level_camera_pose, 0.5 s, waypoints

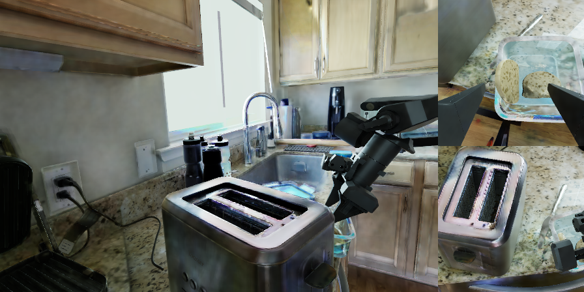R 247 259 517, -53 84 15, 33 4 94, 86. Camera 367, -1 18 98, 100 6 0
R562565379447584515533504594086

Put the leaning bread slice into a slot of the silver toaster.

R557570381447584515533504594069
